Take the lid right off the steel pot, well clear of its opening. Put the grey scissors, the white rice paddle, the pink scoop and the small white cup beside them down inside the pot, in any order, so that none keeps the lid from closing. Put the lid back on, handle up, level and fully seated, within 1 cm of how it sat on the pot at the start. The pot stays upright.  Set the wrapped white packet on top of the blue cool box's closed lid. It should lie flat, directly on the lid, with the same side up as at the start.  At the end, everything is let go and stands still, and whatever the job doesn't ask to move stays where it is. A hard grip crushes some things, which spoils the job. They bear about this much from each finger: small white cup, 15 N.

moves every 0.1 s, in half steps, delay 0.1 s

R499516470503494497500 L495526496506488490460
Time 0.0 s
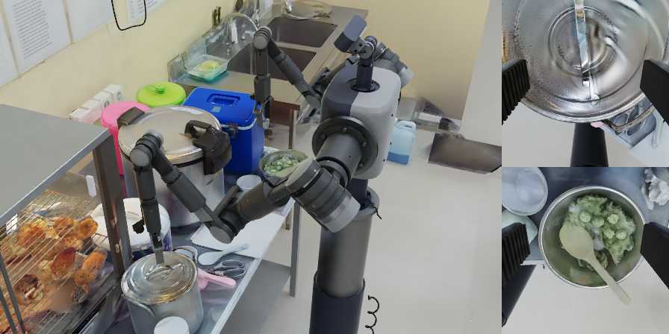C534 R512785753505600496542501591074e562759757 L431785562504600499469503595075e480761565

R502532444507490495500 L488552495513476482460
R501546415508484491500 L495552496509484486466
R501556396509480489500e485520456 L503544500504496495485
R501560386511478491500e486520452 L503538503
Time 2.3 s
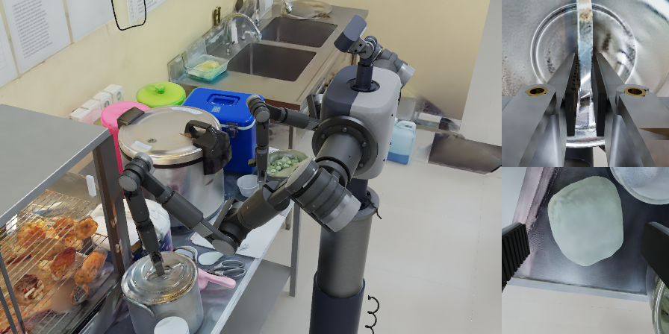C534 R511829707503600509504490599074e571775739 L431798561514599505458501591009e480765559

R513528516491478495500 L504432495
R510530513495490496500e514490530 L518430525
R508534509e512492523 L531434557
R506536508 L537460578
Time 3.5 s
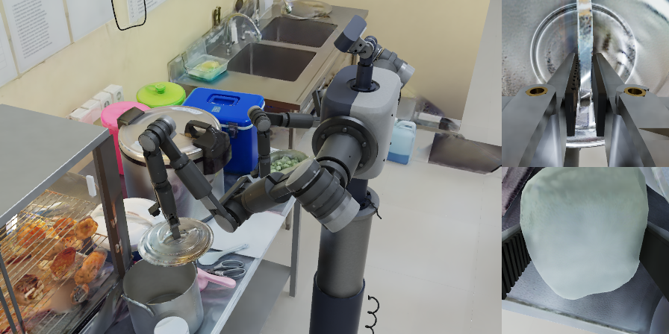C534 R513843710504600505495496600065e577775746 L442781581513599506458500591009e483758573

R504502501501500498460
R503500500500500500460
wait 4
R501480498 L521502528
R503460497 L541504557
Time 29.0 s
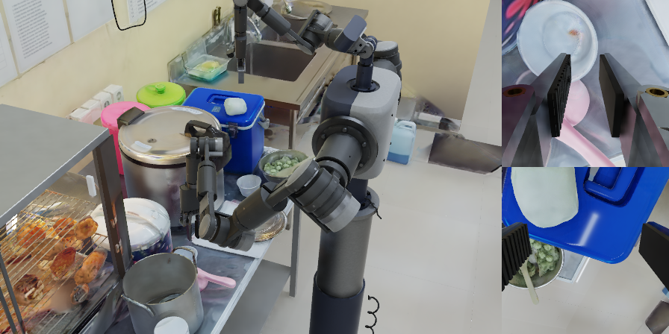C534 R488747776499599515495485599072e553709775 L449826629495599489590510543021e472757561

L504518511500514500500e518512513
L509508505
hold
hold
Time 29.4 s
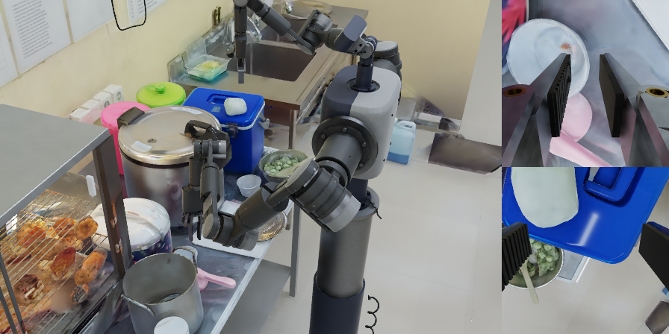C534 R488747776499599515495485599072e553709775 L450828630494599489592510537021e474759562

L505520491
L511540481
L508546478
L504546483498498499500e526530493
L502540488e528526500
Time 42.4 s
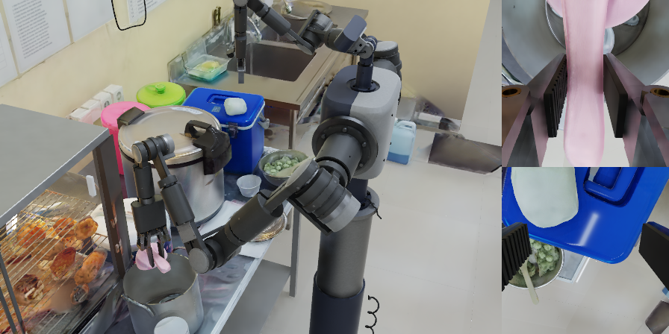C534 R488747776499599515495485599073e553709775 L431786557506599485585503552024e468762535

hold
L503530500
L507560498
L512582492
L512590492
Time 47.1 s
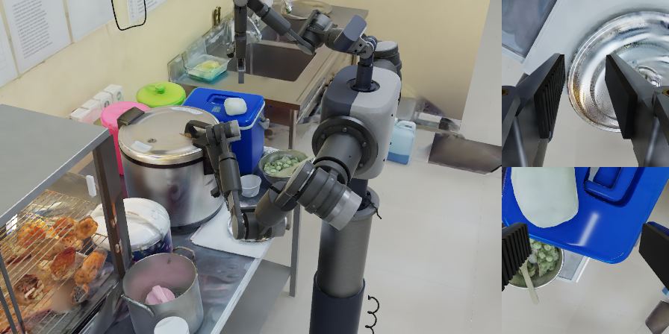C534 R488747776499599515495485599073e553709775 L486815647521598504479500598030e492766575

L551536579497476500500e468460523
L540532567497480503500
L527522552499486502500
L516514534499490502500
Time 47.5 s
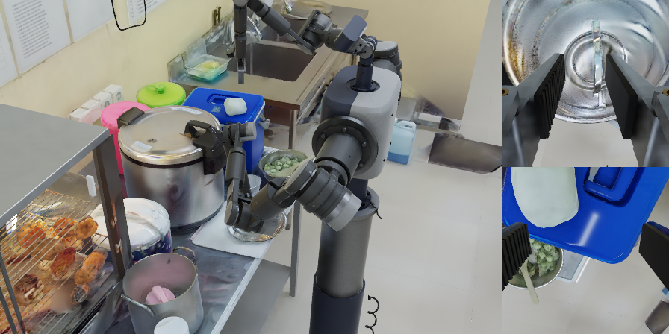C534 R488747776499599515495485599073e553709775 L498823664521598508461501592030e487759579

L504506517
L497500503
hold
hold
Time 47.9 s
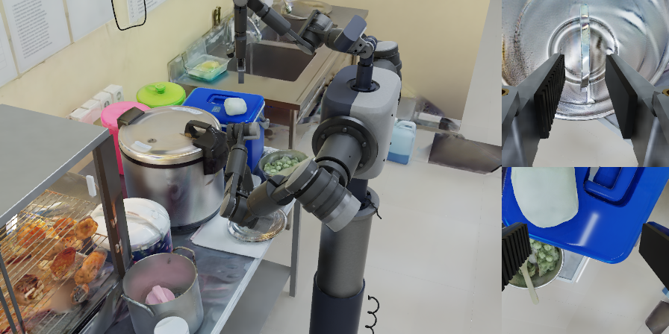C534 R488747776499599515495485599073e553709775 L499824668520598508458501591030e485755581

L512524507502502501500
L524548515
L522552508
L512546505
L510538503
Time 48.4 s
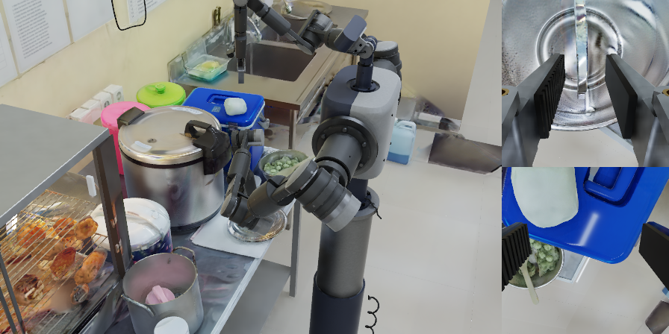C534 R488747776499599515495485599073e553709775 L502832670519598509459500591030e486755582

L510532501
L506518499498502499470
L503506500497502500470
L499500502499500502482
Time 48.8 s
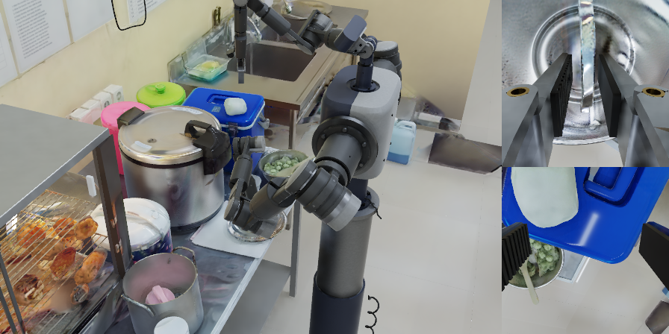C534 R488747776499599515495485599073e553709775 L504837670520598510459499591009e488758581

L499500502499500502492
L502502501497500500492
L502502501497500500492
L499500502
L497478500500500500492
L496456499
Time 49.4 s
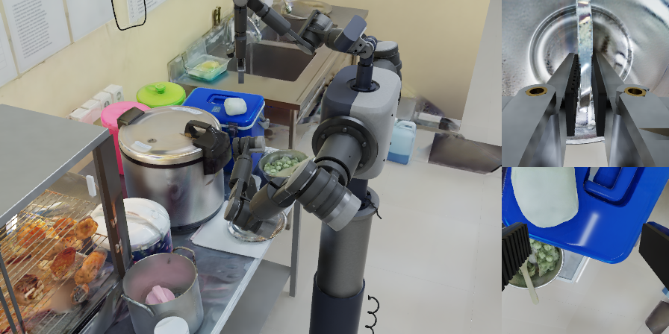C534 R488747776499599515495485599073e553709775 L504837670520598509459499591009e488758581

L491424495
L488402490
L481390482e488490498
L475386474e491492498
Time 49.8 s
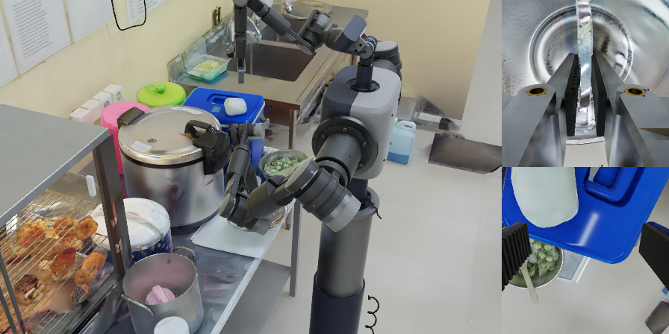C534 R488747776499599515495485599073e553709775 L502818666520598508460500592009e483754580

L466402453
L450416435
L437442419502498504492
L432454409
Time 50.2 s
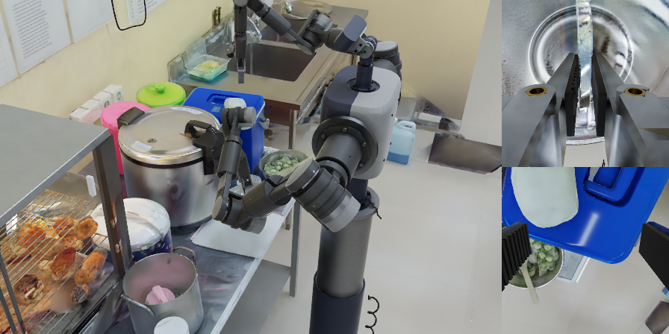C534 R488747776499599515495485599073e553709775 L495801655520598509460499592009e479754575

L431460405
L428460406
L429460404502498504492
L429462404
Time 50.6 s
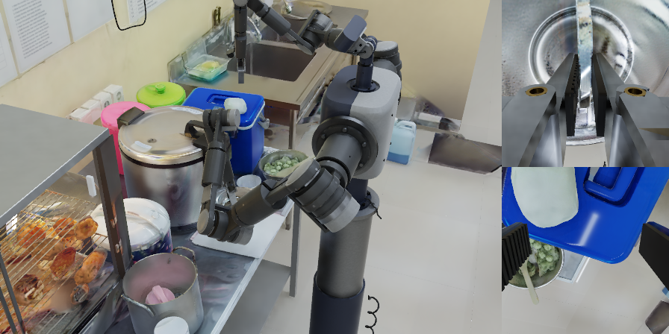C534 R488747776499599515495485599073e553709775 L481792635519598510459499591009e469754561

L430466403
L429470401
L427476400
L427480397500498503492e462474403
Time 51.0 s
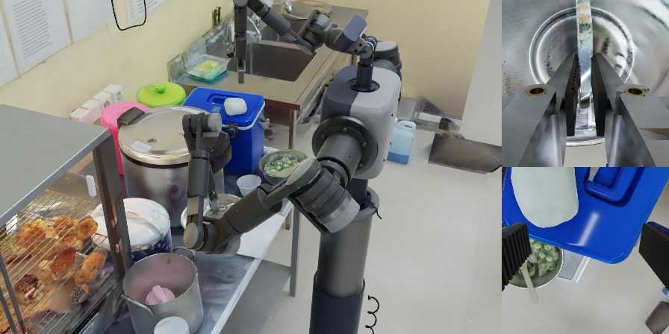C534 R488747776499599515495485599073e553709775 L468785615518598510459498591009e461750543

L428488396e429410344
L422492388499496504492e417322287
L415500371495494506492e461360322
L410502370495494506492
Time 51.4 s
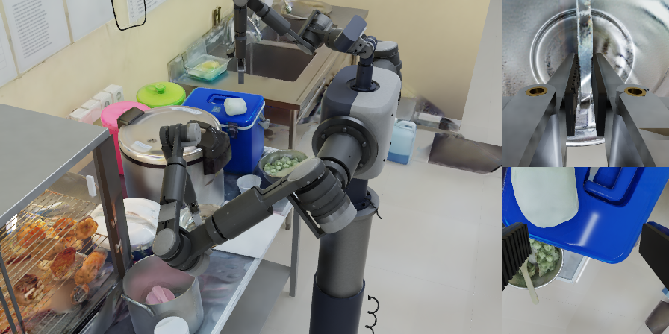C534 R488747776499599515495485599073e553709775 L451782591517598511460497592009e450730509

L424504385
L431506393
L437522401e529504428
L443534413e529512441
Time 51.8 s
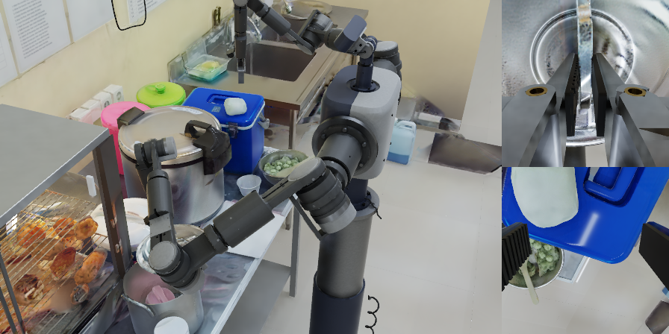C534 R488747776499599515495485599073e553709775 L437785569516598510460497592009e452723490

L462542442
L475544464
L490526484
L499506494
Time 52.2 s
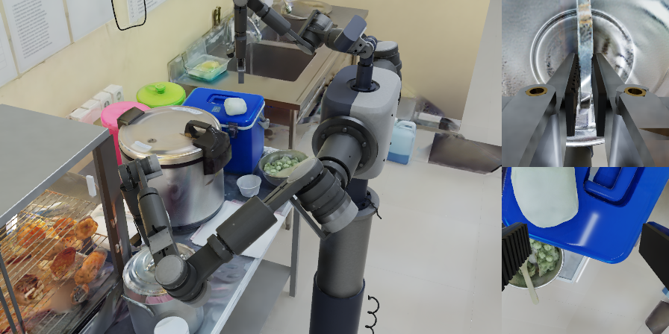C534 R488747776499599515495485599073e553709775 L432792561517598510459498591009e456725484

hold
hold
L492516501501498498492
L483532502503498497492
L489530501
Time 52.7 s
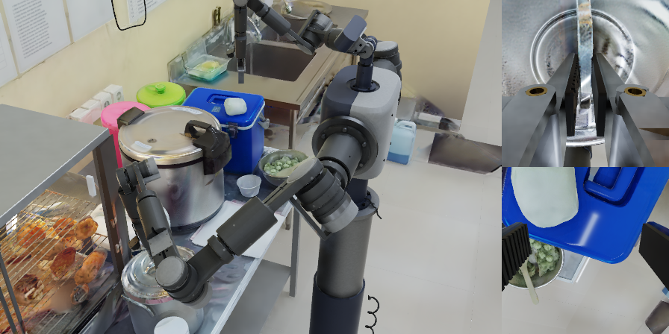C534 R488747776499599515495485599073e553709775 L430795561517598511459497591009e456726483

L496522502
L499520502
L500520500
L500512500501500498522
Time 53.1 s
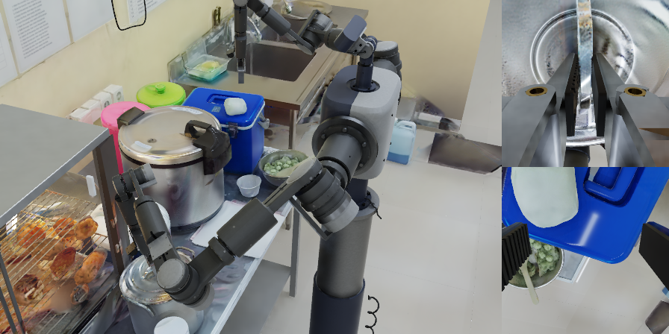C534 R488747776499599515495485599073e553709775 L429799561517598512458497591009e456728484

L502504501501500498522
L501502498500500500520
L501502498500500500505
hold
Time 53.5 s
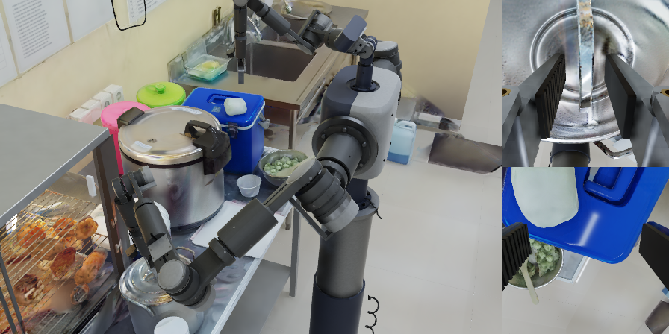C534 R488747776499599515495485599073e553709775 L429800561518598512458497591029e456728484

hold
L499476502
L495452503
L485438503500500500540
L479434500500500500540
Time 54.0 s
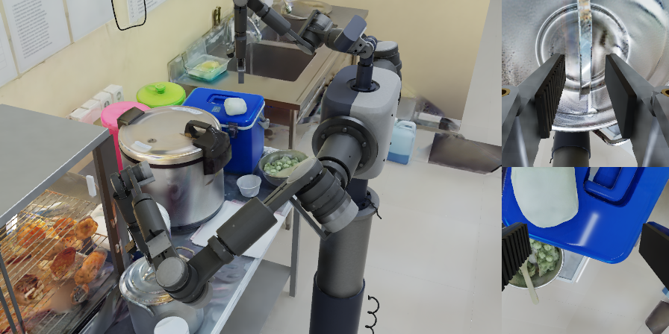C534 R488747776499599515495485599073e553709775 L429794561519598512458497591035e456726484

L480444502502500501535
L483458502502500501516
L492478501500500500506
L497492500
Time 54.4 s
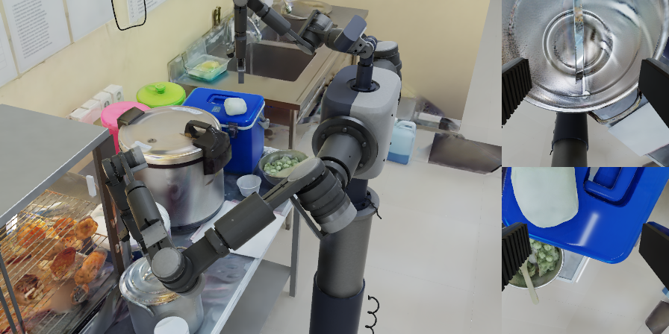C534 R488747776499599515495485599073e553709775 L425784561519598512458497591073e453721486

hold
hold
hold
hold
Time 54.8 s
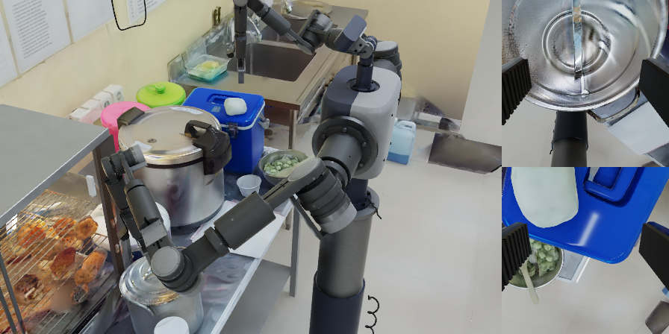C534 R488747776499599515495485599073e553709775 L425784561519598512458497591074e453721486

hold
hold
hold
hold
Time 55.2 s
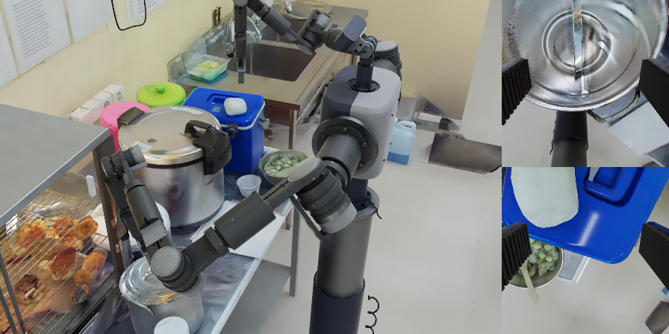C534 R488747776499599515495485599073e553709775 L425784561519598512458497591074e453721486

hold
hold
hold
hold
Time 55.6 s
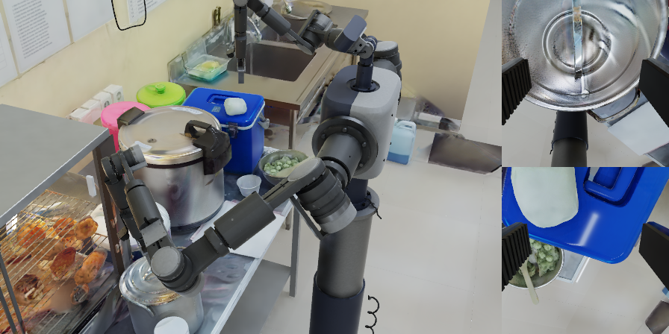C534 R488747776499599515495485599073e553709775 L425784561519598512458497591074e453721486

done
